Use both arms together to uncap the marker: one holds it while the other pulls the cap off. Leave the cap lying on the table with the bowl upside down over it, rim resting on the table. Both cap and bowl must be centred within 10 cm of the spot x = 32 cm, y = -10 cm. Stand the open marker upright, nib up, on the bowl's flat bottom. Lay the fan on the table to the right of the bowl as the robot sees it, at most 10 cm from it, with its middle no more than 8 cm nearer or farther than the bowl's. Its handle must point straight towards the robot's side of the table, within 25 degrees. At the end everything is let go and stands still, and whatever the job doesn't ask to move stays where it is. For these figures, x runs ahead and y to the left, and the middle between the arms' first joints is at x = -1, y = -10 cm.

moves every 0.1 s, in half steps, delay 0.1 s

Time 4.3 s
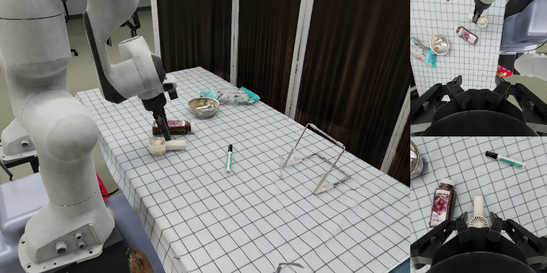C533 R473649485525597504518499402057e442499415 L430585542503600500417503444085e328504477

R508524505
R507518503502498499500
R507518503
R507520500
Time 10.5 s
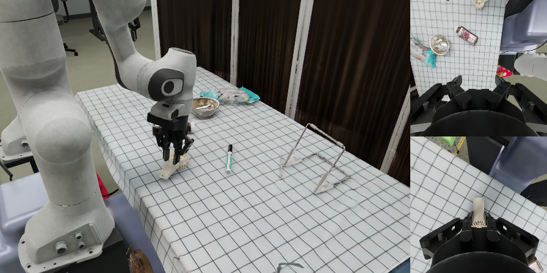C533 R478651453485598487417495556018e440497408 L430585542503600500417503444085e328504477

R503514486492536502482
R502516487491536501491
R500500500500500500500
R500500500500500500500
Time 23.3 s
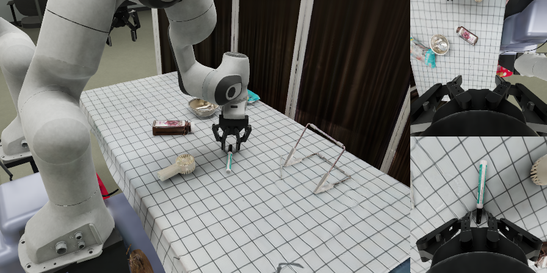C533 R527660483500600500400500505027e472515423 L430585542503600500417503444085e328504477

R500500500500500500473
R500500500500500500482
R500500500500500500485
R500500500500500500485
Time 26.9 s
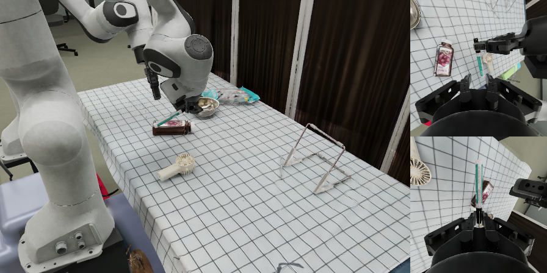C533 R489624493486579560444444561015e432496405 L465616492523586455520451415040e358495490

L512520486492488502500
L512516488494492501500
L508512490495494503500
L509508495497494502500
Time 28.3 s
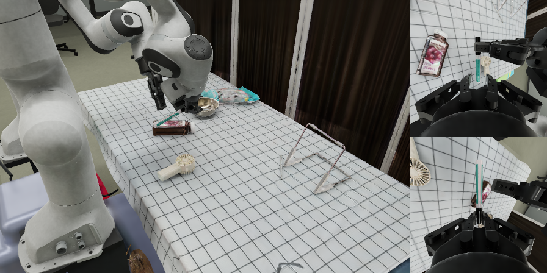C533 R489624493486579560444444561015e431496405 L468622487526583451532445423040e367495494

L512544474
L516552469
L516540476
L511524487
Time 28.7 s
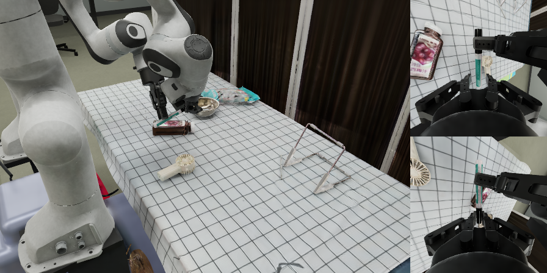C533 R489624493486579560444444561015e431496405 L470631482525584451532445423040e374496495

L507506496499498498460
L501504497500498500460
L502502499500500500463
L500500500500500500473
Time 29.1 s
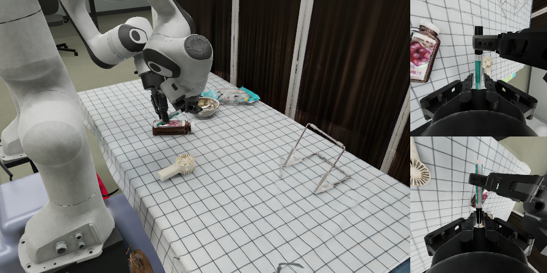C533 R489624493486579560444444561015e431496405 L471632481526583451533445423018e377497496

L500500500500500500482
L500500500500500500485
L500500500500500500485
L500500500500500500485
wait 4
R503498501
R507498503
R518494510
R526492517
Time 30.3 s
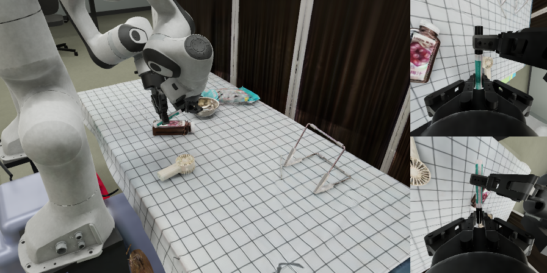C533 R489624494486579560443444560015e432496406 L472632482527583452533445423015e377497496

R533490520 L496502498
R528492518
R520492514
R516494511
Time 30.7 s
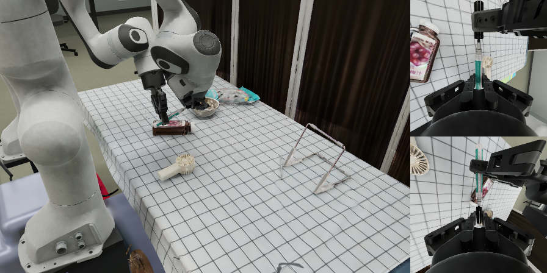C533 R495622497486579560443444561015e436496407 L471632481526583451532445423015e376497496

R515496510
R510498505
R509498504
R510500505
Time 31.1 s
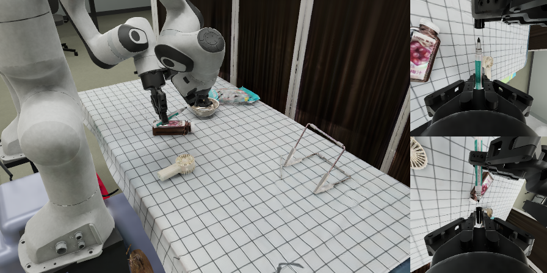C533 R497621498486579560443444561015e437497407 L471632481526583451533445423015e376497496

R514498508
R513500506
R508502502
hold
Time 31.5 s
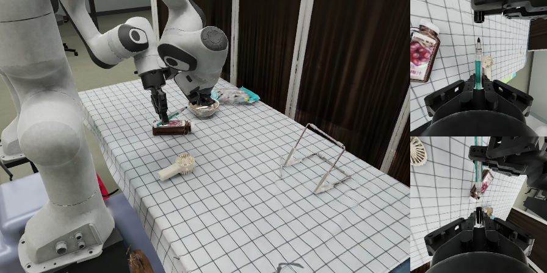C533 R499621500486579560443444560015e439497407 L471632481526583451533445423015e376497496

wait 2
L491498512498504497490
L483498522499508494490
R494506494496500498490 L465494542497512488490
R488512491494498494490 L455488549497516483490
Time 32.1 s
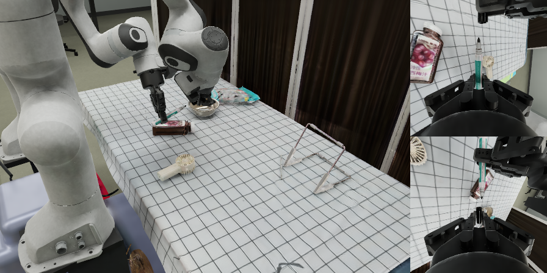C533 R499621499486579559443445561015e439497408 L468632486527582450525444421015e374496496

R483514492492496495490 L459488544495514484490
R474518488489492493490 L460490543496514486490
R467526480485490490490 L461492544497516483490
R458532477481490488490 L451490553496516481490
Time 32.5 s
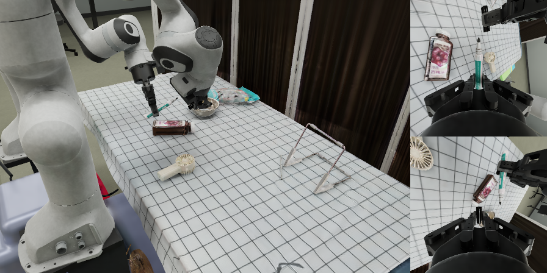C533 R494626497487584552437453561015e438497408 L460630496531577445509440421015e369496497

R476518487489496493490 L469492533498508489490
R476518484489494493490 L473492528498508489490
R468526478485490490490 L467492534500514484490
R453536472479488489490 L450490556497516480490
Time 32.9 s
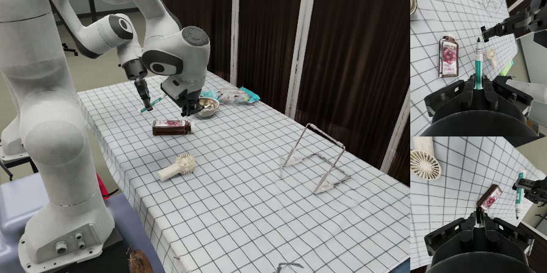C533 R487631493490590542430463562015e435497408 L453629505535573441496439421015e365495498

R471518487489494493490 L465492535498510489490
R478516483489494493490 L473492526498508489490
R471526475483488492490 L467492534500512484490
R453538472478486490490 L450490556497514480490
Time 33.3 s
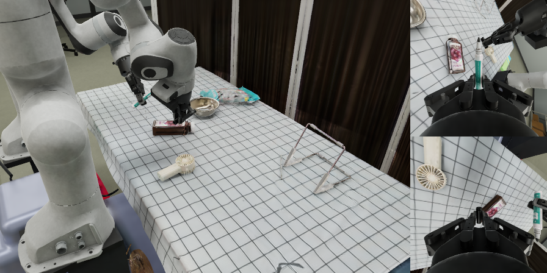C533 R480636489492595531424474559015e434497409 L446628513537569438483440422015e363495500

R472520489487494494490 L467492534498510489490
R477524486487494494490 L476494526498510489490
R467536476481486493490 L470496535500514484490
R457542475479486492490 L457494549497510483490
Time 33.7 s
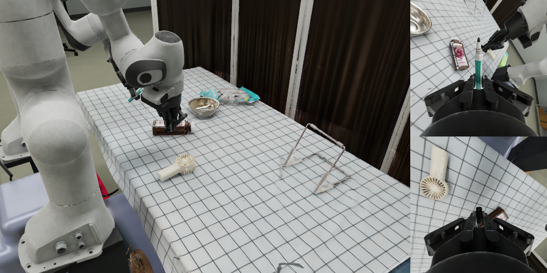C533 R472643485495598519418485555015e435497411 L439626522539565435469442424015e363495503

R468540482481490493490 L468494536497506488490
R480538486482490494490 L487496513499506494490
R482540485484490496490 L491498508500506496490
R490526492491494496490 L491498508
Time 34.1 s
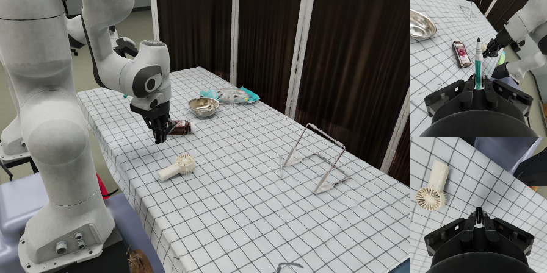C533 R466651482498600506413495549015e441499414 L434626527541561433462444426015e363496506

R495520496493496497490 L493496504
R496520498495498499490
R496524498496498500490
R499518498
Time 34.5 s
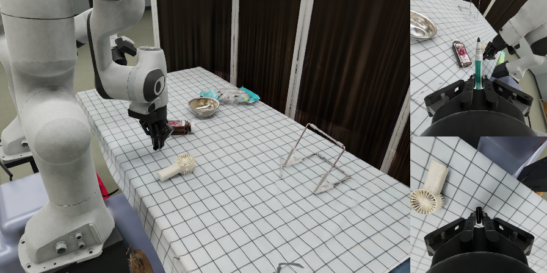C533 R464656481498600502412498547015e446501417 L434626528541561432462444426015e363496507

R499514498498498497490
R499512498
R498512501
R503514501e499506517
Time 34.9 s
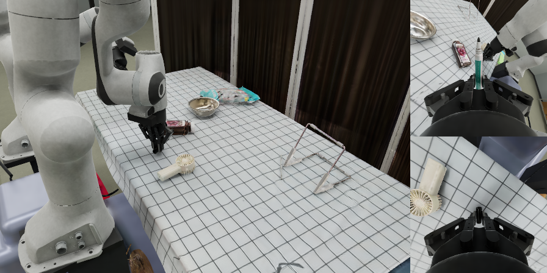C533 R464658481500600501411500546015e449502420 L433625528541561432462444427015e363496507

R503510501e493504516
R497504502498500501519
R500500500498500501519
R503500498500500500519
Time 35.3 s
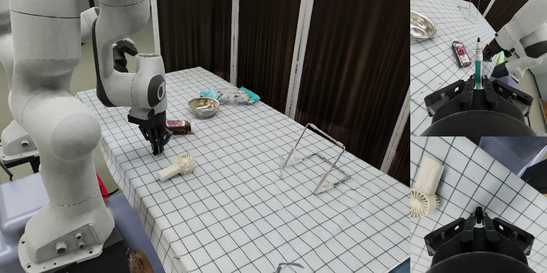C533 R464659481500600500411500546023e448503422 L433625528541561432462444427015e363496507

R500500500501500502511
hold
hold
hold
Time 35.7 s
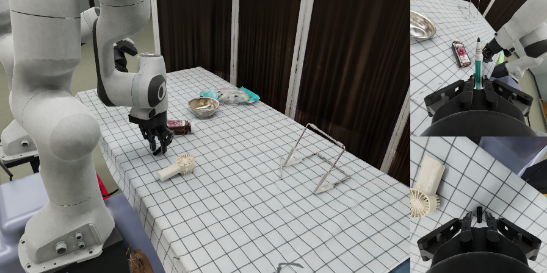C533 R464659481499600500411499546034e448503421 L433625528541561432462444427015e363496507

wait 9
R500488500
R500476500
R502454499503492498500
R501444497505486497500
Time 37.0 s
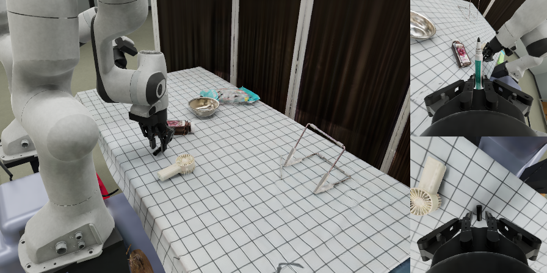C533 R464655482499600501410499544034e444501418 L433625528541561432462444427015e363496507

R503446498509478499500
R505452504512470500500
R511458510513468499500
R513460511515466498500
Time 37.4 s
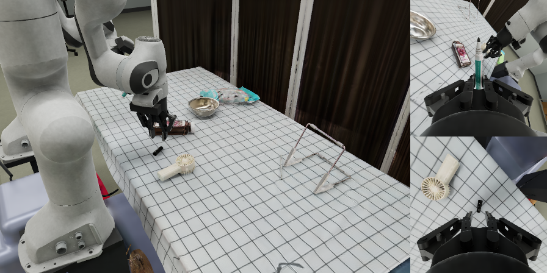C533 R466644483499600509403497524034e434497411 L433625528541561432462444427015e363496507

R515464517514466496500
R519466519514466496500
R523470523515466493500
R524472525516466495500
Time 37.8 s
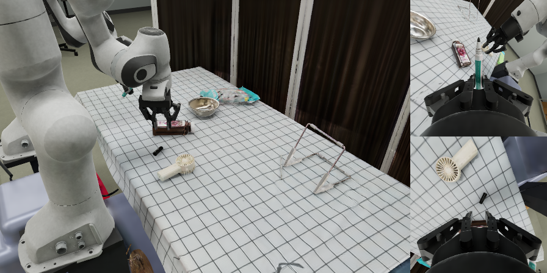C533 R470637487499598520400500497034e430496407 L433625528541561432462444427015e363496507

R526478527515466493500
R527480528516468492500
R530484531515468491500
R529488529515468491500
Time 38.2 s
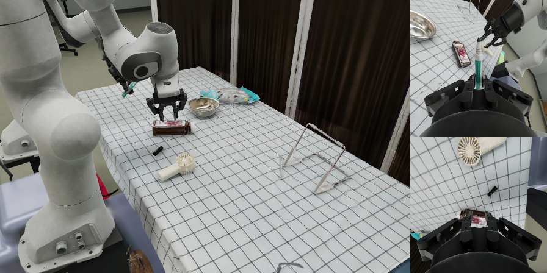C533 R475633493498595530404507472034e431496407 L433625528541561432462444427015e363496507

R531488532514468489500
R531490532516468488500
R531494532516468488500
R531496532516468488500
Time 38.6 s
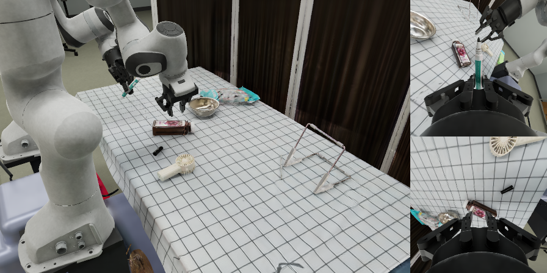C533 R481631500498592540415519451034e435497410 L433625528541561432462444427015e363496507

R532498534517470485500
R532500534516470483500
R533504531516470483500
R536506532516470483500
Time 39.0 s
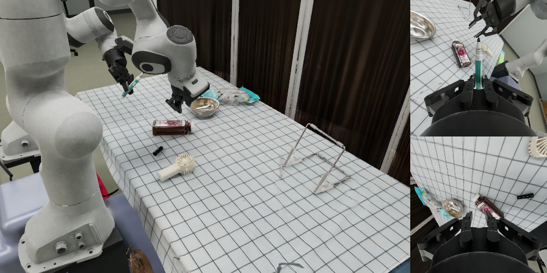C533 R488631507497587549432535435034e441499415 L433625528541561432462444427015e363496507

R534508533516472483500
R531508532515472482500
R529510532515472479500
R530512531515472479500
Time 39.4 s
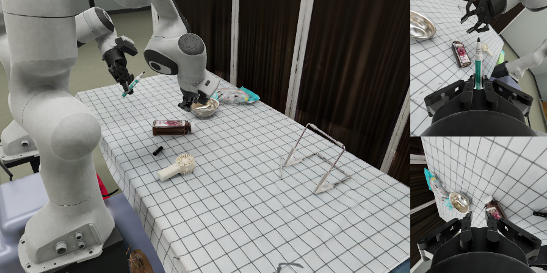C533 R494632514497581558454551427034e447502420 L433625528541561432462444427015e363496507

R532516530515474479500
R532518530515474479500
R530520526517476478500
R525520522514480480500
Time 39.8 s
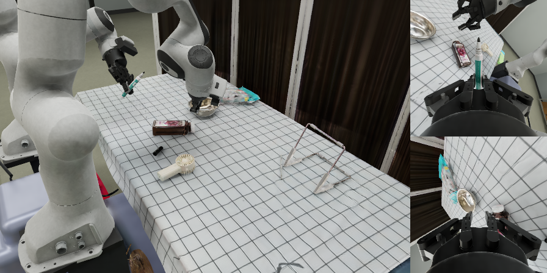C533 R500636521496574567478565427034e454506424 L433625528541561432462444427015e363496507

R518516515510486485500
R514510512507488489500
R511508510505490490500
R513512506505492492500
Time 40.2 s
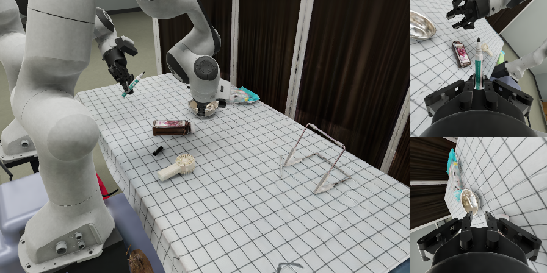C533 R503638524496570571492571430034e458509427 L433625528541561432462444427015e363496507

R511512507505492492500
R510508505505494492500
R510508505504494491500
R507508508504492491500
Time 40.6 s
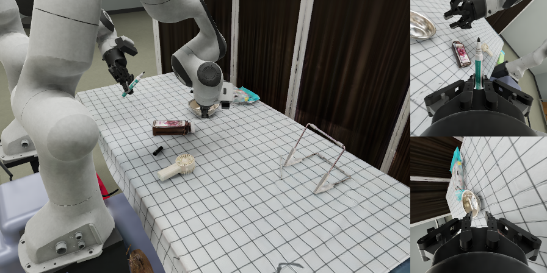C533 R504640525496568573500573432034e461511429 L433625528541561432462444427015e363496507

R506506506504496495500
R504504500
R501502497
hold
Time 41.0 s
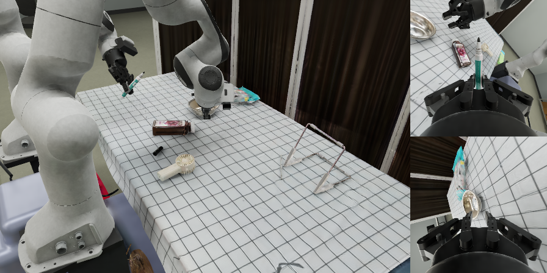C533 R505641526496566575502575434034e462512429 L433625528541561432462444427015e363496507

hold
hold
hold
hold
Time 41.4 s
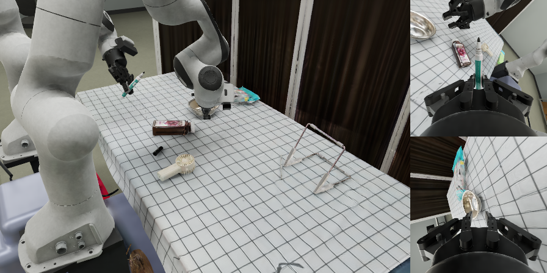C533 R505641526496567574503575433034e462513430 L433625528541561432462444427015e363496507

hold
R500506507
R500514519
R501526532
R502530534
R502524529
R503514520
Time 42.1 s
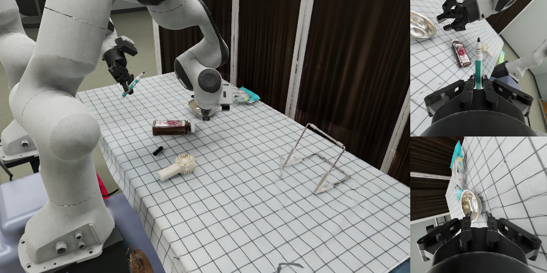C533 R504647532496567574503574433034e464516434 L433625528541561432462444427015e363496507

R503512517
R502514515
R501514513
R501510513
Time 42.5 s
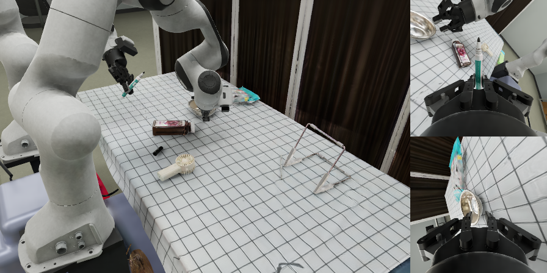C533 R504649535496567574503574433034e465519437 L433625528541561432462444427015e363496507

R503510512
R502508508
R501508506
R501508509
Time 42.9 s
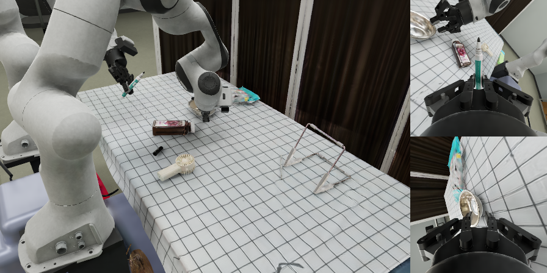C533 R504650536496567574503574433034e466521438 L433625528541561432462444427015e363496507

R501506509500500500466
R502506503500500500466
R503500501500500500469
R503500501500500500479
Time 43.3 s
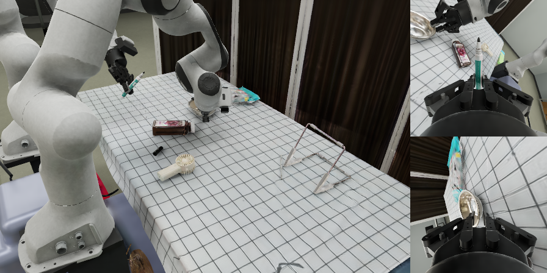C533 R505651537497567574503574433012e466521439 L433625528541561432462444427015e363496507

R501500502500500500488
R500500500500500500491
R500500500500500500491
R500500500500500500491
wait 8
R500490500
R500476500
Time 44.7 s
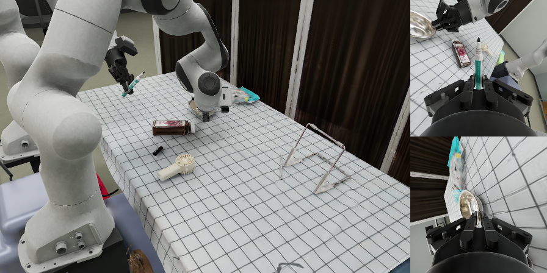C533 R505651537497567574503574433009e466520438 L433625528541561432462444427015e363496507

R499450498498500504491
R494434494496500505491
R489434486487502513493
R482442478482504520495
